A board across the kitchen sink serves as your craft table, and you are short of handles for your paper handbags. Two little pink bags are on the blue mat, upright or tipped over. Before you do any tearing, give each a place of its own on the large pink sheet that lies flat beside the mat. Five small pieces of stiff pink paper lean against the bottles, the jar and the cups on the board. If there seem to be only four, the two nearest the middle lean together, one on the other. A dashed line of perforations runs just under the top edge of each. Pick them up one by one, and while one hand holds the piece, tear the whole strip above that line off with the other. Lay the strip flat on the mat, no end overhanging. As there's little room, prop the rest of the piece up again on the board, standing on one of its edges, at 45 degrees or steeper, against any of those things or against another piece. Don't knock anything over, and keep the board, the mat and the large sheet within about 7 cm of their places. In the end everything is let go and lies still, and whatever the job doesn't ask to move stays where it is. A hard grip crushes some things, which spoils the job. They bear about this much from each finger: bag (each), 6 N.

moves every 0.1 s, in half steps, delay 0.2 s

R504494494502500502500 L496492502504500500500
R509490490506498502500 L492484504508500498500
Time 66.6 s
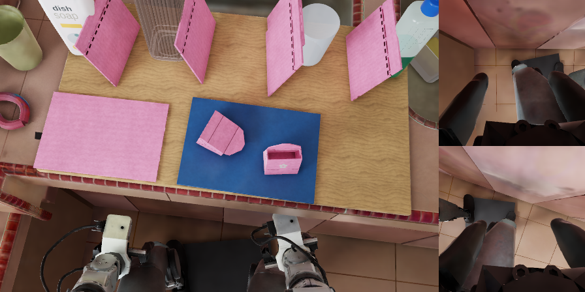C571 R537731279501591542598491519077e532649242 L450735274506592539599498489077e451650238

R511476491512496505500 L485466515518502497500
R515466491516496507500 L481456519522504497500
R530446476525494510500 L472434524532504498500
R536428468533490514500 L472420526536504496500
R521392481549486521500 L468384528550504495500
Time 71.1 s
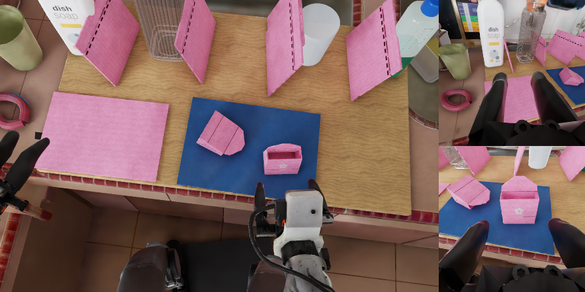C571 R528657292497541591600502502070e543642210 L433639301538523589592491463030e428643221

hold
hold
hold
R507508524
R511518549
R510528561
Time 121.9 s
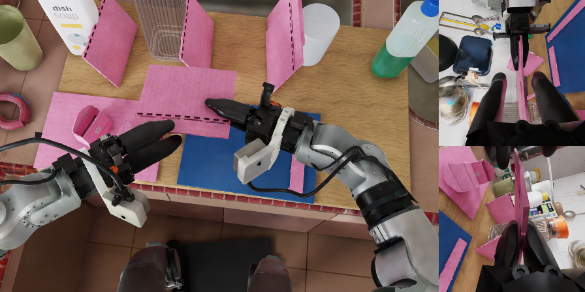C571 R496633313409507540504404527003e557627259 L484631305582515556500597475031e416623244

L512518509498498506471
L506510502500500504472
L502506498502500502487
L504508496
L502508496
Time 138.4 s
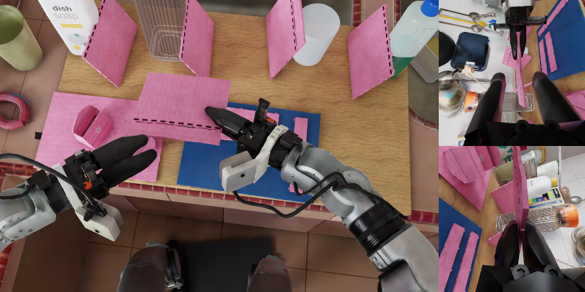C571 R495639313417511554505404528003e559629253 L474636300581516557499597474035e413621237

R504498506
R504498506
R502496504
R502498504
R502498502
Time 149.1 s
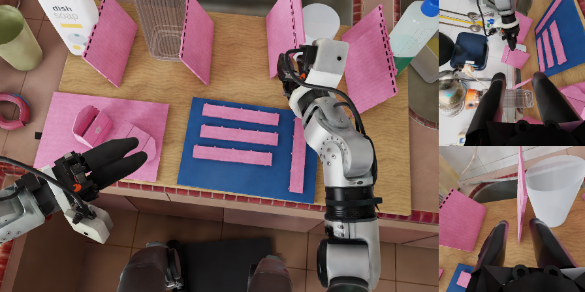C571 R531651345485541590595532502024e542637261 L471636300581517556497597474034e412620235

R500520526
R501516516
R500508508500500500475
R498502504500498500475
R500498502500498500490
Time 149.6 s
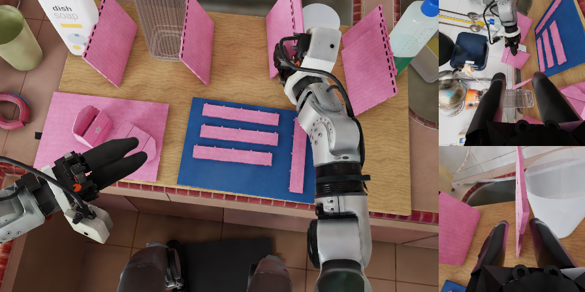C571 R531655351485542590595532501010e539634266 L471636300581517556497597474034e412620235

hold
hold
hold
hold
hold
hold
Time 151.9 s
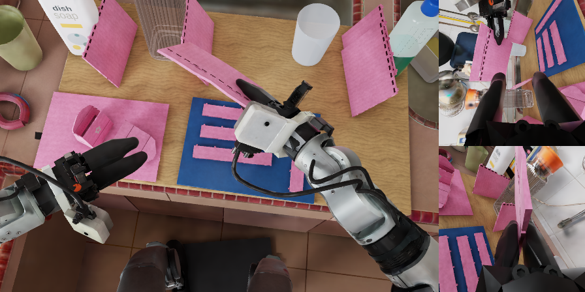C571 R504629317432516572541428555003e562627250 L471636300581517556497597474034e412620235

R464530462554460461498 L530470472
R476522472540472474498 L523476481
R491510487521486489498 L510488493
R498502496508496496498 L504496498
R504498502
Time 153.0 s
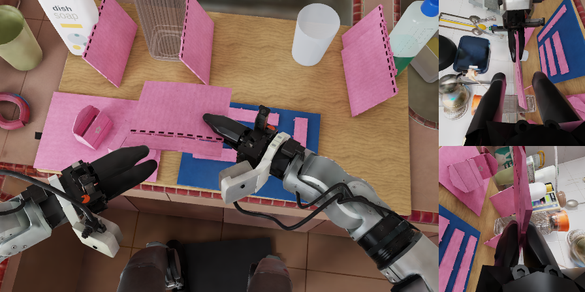C571 R495634308417512554504404528003e561627250 L475631295581517556497597474034e411618233

hold
hold
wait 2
L521506513500500496500
L545514525498498494500
L554522533498498496495
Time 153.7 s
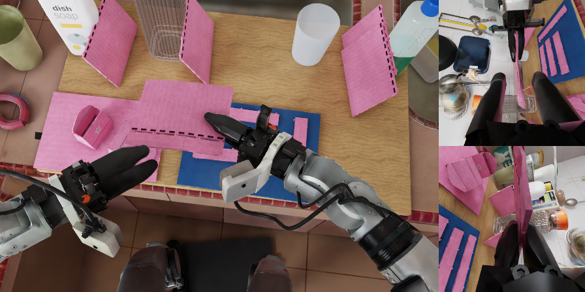C571 R495634309417511555505404528003e561627250 L476631295581516556498597474034e412619234

L552528533496496498495
L536524526
L525520518
L510514509500498502470
L506506504502500500470
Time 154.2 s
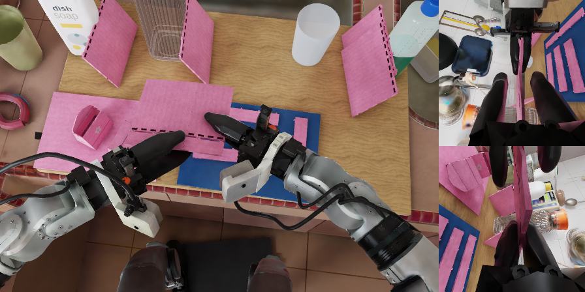C571 R495634309417511555505404528003e561627250 L487633302581513557504596473029e418629242

L500502502502500500486
hold
hold
hold
L498500494
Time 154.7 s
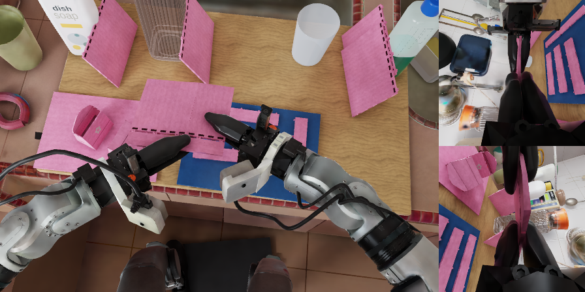C571 R495634309417511555505404528003e561627250 L488634302581513557504596473002e419630243

L497500488
L489496481
L483494477
R504500504 L472494472
R507502510 L464492472
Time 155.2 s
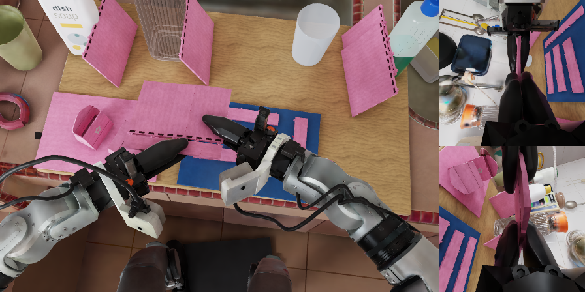C571 R494634307415511552505404527002e561627250 L486634300581513557503596474002e418628240

L471484478
L485482483
R496498496 L494486492
R498498498 L498492496
L500494498
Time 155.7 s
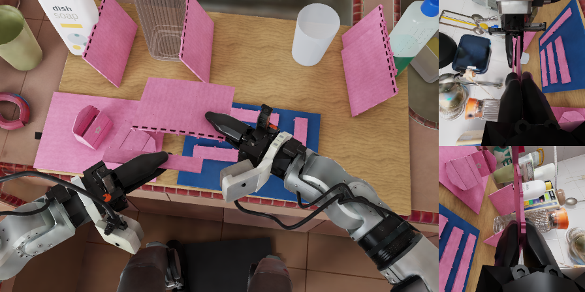C571 R496634309417511555505404528002e561627250 L480634296581514557503596473002e414624235

L500494498
L500494498
L500496498
hold
hold
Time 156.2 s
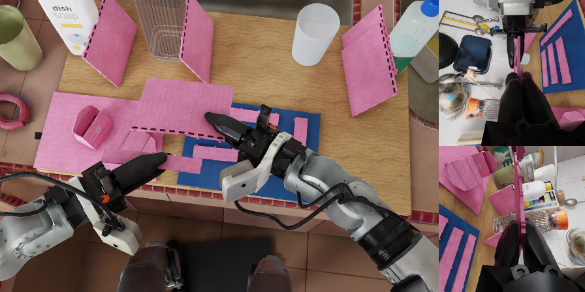C571 R495634309417512555505404527002e562627250 L480633296581513557503596473002e415625236

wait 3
R533496514473520518498 L542534507462498494498
R568490528446540539498 L583570511423496485498
R592488538427556552498 L609600513400498498498
R596484542423558555498 L608620510395504518498
R585486547426560560498 L592628507408512539498
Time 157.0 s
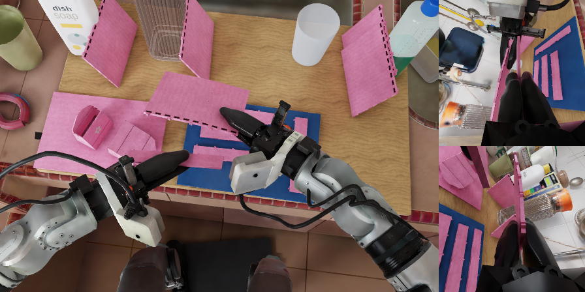C571 R505633313427514567528417548003e563627247 L493640298583525551510582443002e422630243

R577488555430562564498 L578634503419516547498
R569494558434564566498 L540618500450510537498
R567496560436564566498 L510600499475502521498
R554502563440566569498 L496562498494502508498
R548506569444570571498 L502530500
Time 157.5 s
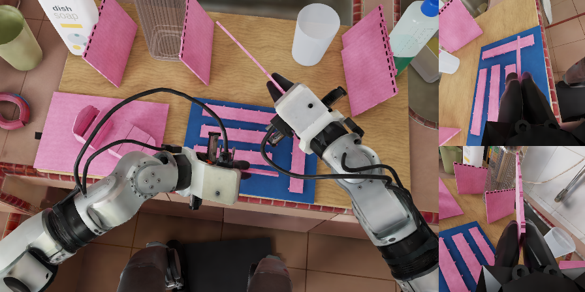C571 R521629325451522584577466554003e562627248 L508663299576561523490545411002e438634260

R538526572448570567498 L506508500
R538540576450568565498 L506504498
R526574564464546540498 L506500498
R517600549479524519498 L506500498
R512608541492510500498 L506500498
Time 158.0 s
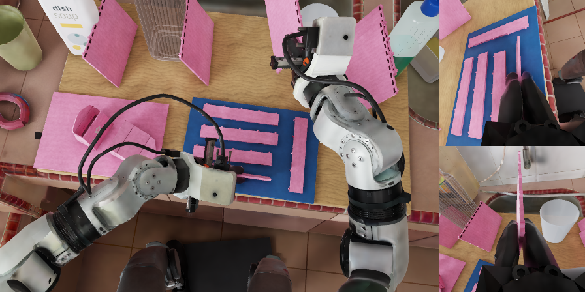C571 R529633342481539590594532506003e547632263 L507669299575563521490543410002e439635259

R504606538 L506500498
R502582526500500492498 L504498498
R503554516502498492498
R497528510502496494498
R496520506500496494498
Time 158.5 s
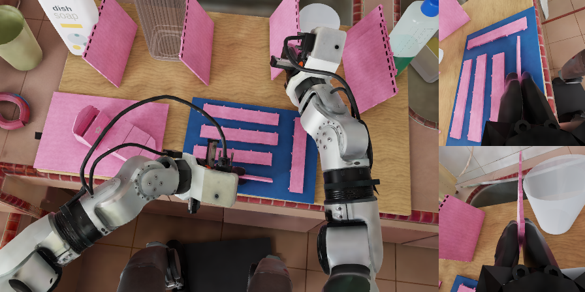C571 R531652348485542590594535499003e542634264 L508669299575563521489543411002e439635259

R494512502498496494498
R492506500500496494498
R490502501500496494498
R490502501500496494498
R490502499500496494498
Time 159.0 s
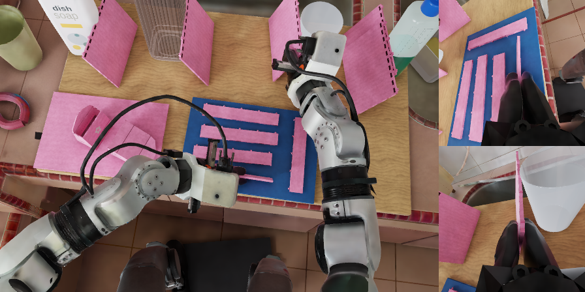C571 R532655349485541590594535499003e541634265 L508669299575563521488544411002e439635259

R490502499500496494498
R490502499
R492502500
R496502500
hold
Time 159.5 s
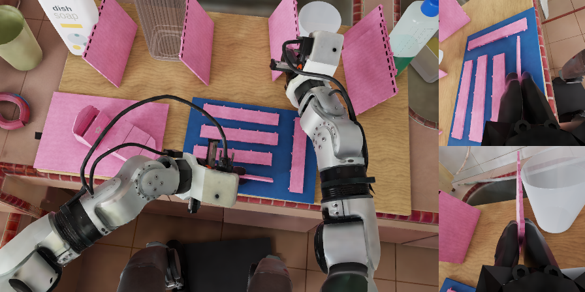C571 R531655349485541590595533501003e541634265 L508669299575563521488544411002e439635259

hold
hold
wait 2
R500502498500500500514 L500494498500500500520
R500504498500500500512 L498488494500500500520
R503496490500500500515 L501484490500500500522
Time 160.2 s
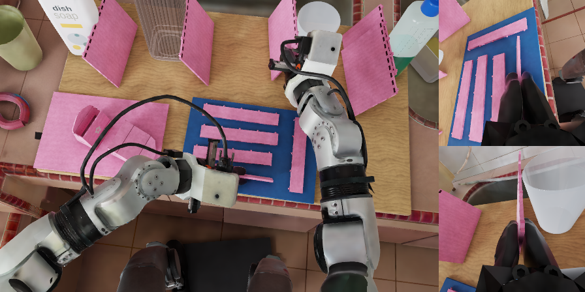C571 R531655349485541590595532501004e541634265 L508669299575563521488544411005e439635259

R507488480502502500507 L499484490498498500510
R509474458 L496486492498498500509
R511460445 L496488492498498498505
R508446430506494506500 L485466485
R505440420507490510500 L471446478496498496500
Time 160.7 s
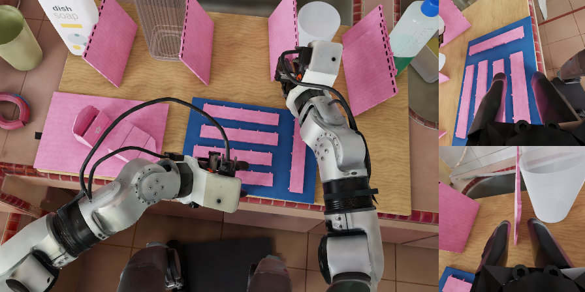C571 R532655342486544589595530500020e545637258 L509665296574563521487544411034e437635257

R496428398515470521500 L429476480489494485500
R485416379522454529500 L395516482481492475500
R478426362529448516505 L380524495480474461500
R473438354534450498505 L389502507485456451500
R476468362542462468511 L416468523491428447500
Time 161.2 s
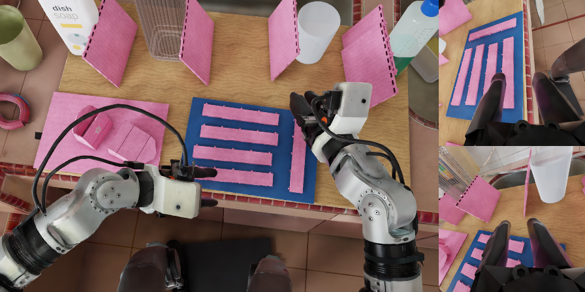C571 R533646322466536587590540519021e554639241 L493665292578560520496537407034e428634249

R483490377547472445509 L438444532493412447500
R489498413541482448507 L464424534495404452500
R489496443530486462500 L476416535493400457500
R494496474517494481500 L482420529492404463500
R499498488509498490500 L483430521490410465500e565558480
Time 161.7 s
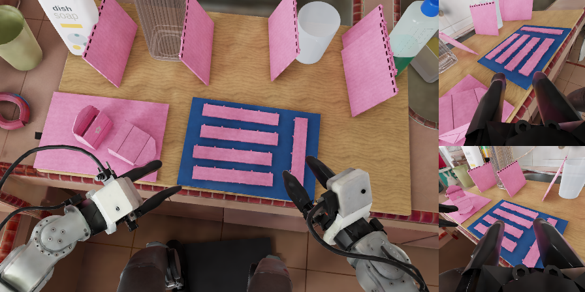C571 R529643294452525584588507548035e556634213 L477657297566531568567517427034e423638230

R500500494 L483458511489434475500e563550492
R502502494 L486478503491456485500
R502502494 L488500497492480498500
R502502494 L498504496494492500500
R502502496 L500508494
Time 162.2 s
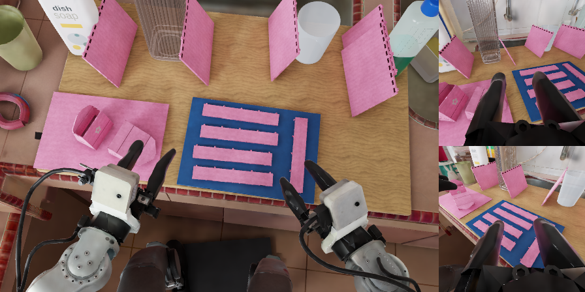C571 R529642293452523585587502549035e555634210 L475645300533525591594500466034e432646227

L502508494
L502508494
L504508494
L504508494
L502506496
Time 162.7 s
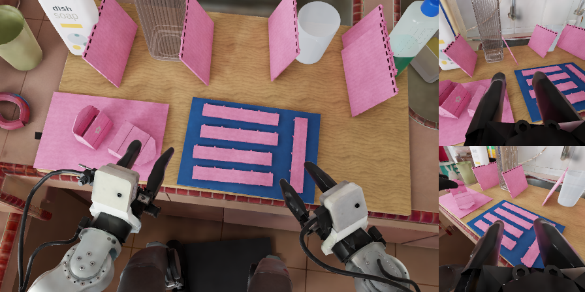C571 R529642293452523585587502549035e555633210 L475645300532526591594500467034e433646227

L502504496
hold
hold
hold
hold
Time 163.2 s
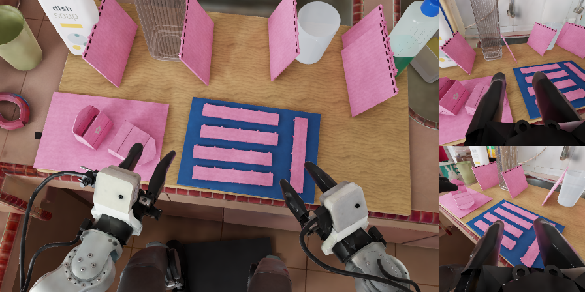C571 R529642293452524585587502549035e555633210 L475646299532527591594499467034e433646227

hold
hold
hold
hold
hold
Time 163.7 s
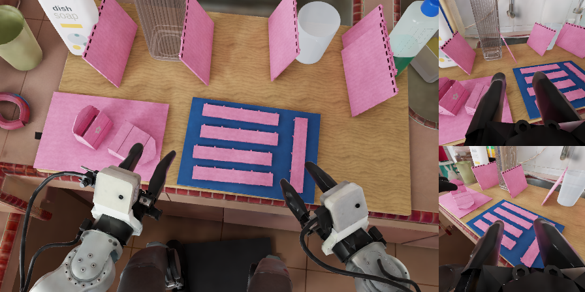C571 R529642293452524585587502549035e555633210 L475646299532527591594499467034e433646227

hold
hold
hold
hold
hold
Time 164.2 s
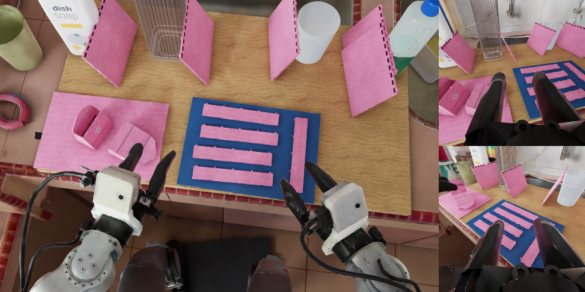C571 R529642293452524585587502549035e555633210 L475646299532527591594499467034e433646227

done
